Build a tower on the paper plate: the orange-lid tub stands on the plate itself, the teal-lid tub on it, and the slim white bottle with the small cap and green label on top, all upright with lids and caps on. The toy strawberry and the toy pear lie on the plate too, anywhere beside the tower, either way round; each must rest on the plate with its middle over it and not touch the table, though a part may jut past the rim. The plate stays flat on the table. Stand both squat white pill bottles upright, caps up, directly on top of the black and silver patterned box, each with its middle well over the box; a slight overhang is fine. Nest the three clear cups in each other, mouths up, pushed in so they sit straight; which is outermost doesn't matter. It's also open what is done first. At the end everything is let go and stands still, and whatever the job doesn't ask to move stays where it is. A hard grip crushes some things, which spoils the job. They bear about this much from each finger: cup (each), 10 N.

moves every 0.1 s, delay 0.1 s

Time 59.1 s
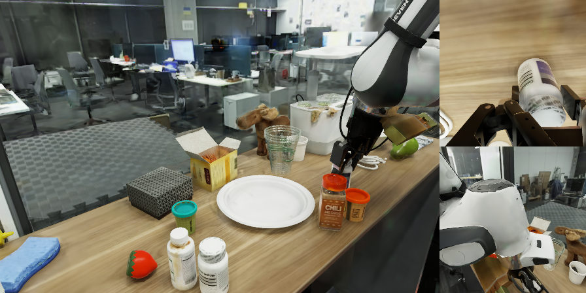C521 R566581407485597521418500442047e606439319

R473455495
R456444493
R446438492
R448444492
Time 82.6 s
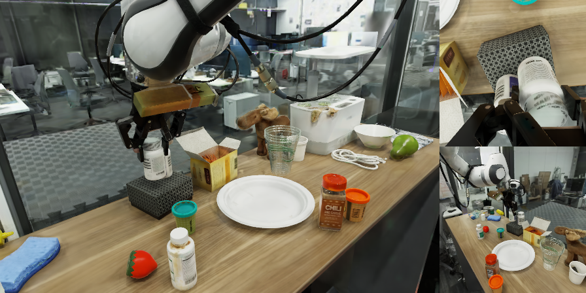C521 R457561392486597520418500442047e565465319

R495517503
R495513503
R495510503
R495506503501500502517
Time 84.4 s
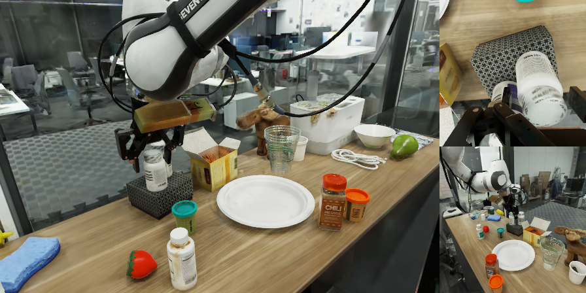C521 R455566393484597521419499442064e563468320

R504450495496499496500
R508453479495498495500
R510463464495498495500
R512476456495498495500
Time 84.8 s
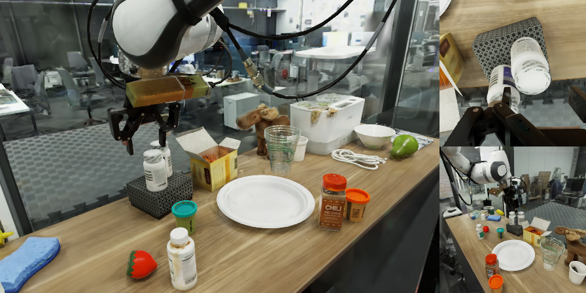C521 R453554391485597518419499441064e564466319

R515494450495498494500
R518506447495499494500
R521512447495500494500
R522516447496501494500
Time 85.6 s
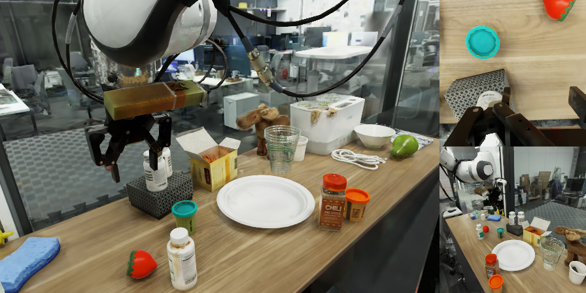C521 R455561364492599509422500437064e565460312

R519518455497501497500
R517511467498502498500
R517509472498502498500
R516507476498502497500
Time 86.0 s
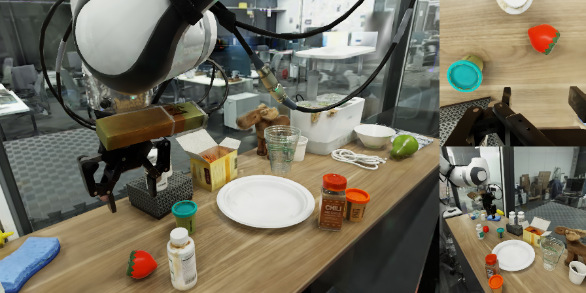C521 R456567354494600506423499436064e565459310

R516506476498501497500
R514505479499501497500
R513504481498501497500
R513503483498502497500
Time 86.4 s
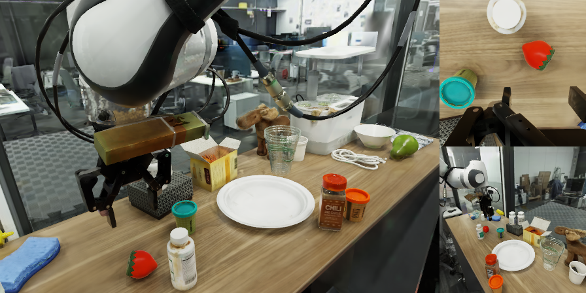C521 R457570349496600503424499435064e565459309

R513503485498502497500
R513503486498501496500
R513502488498501496500
R513503487498501496500
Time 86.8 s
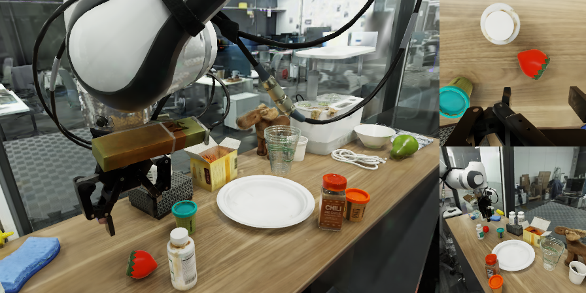C521 R458571346497600501424499435064e565459309

R512504487498501496500
R512503489498501496500
R511502491499501496500
R511501493499501497500
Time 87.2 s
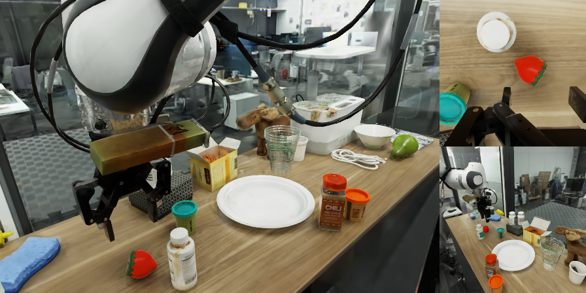C521 R458572344498600500424498435064e565459309

R511501494499501497500
R511501495500501497500
R511501495500501497500
R509500495
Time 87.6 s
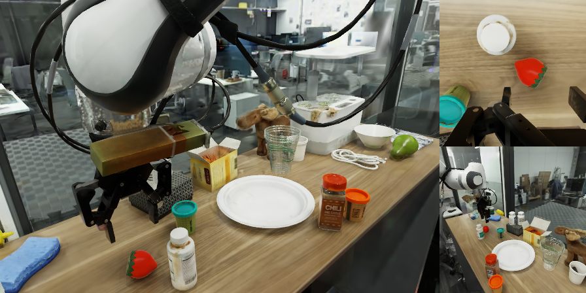C521 R459573343499600499424499435064e565459309

R507498497
R505497498
R504496500
R504496501
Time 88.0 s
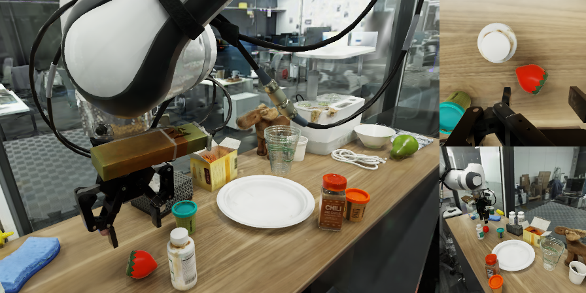C521 R460573342500600499424499435064e565459309

R503497502
R502498502
hold
hold
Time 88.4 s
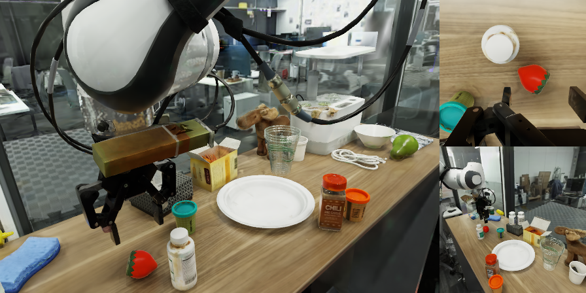C521 R461572342501600499423500436064e565458308

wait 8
R494514502
R490526503
R489527503
R488532504
R487531504
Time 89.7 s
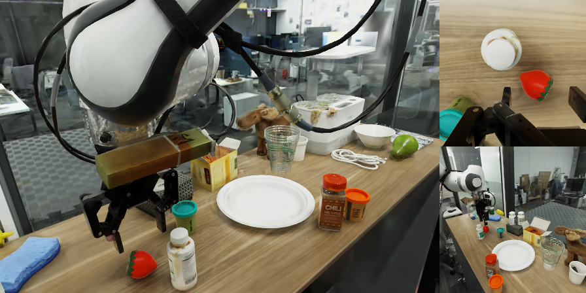C521 R462577342502600499424501436064e564459309

R487528505
R487524505
R488520505
R488517505
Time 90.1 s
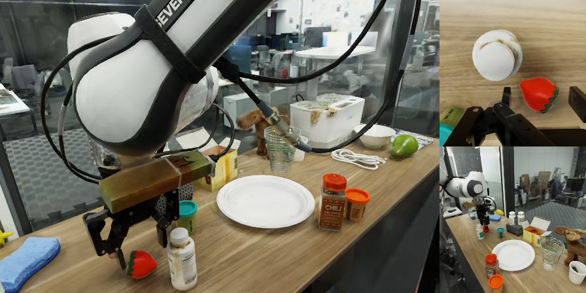C521 R462584342502600498424501436064e561463309

R489515505
R489515505
R489513505
R490512505
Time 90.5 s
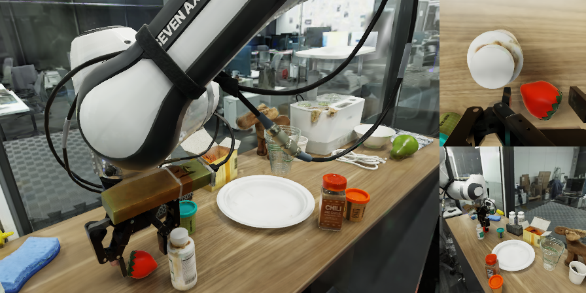C521 R462588342502600498424501436064e560464310

R491512505
R490510505
R490508504
R490507504
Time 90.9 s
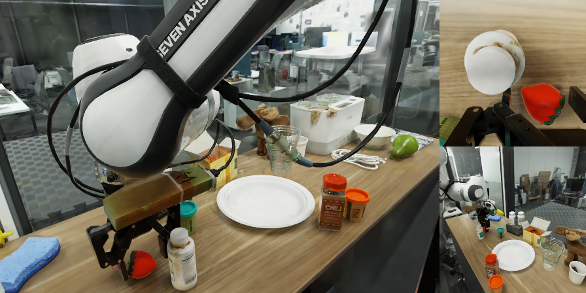C521 R462589342502600498424501436064e560465310

R490506504
R490505505
R490505505
R492505504
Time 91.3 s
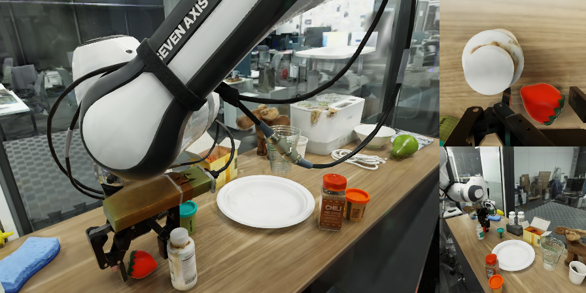C521 R461589342502600499424501436064e560466310

R494504503
R496502501
R498500501
hold
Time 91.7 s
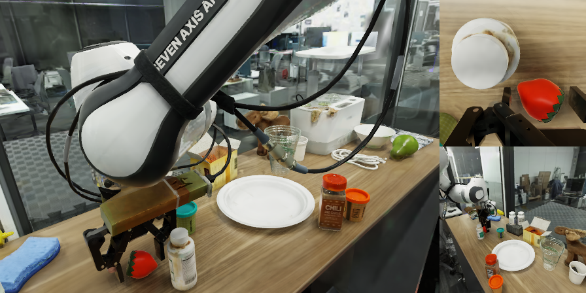C521 R459591343501600500424500435064e559467310

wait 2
R502499499
R502499499
R502499499
R502499499
R502499499
R502499499
R502499499500500499460
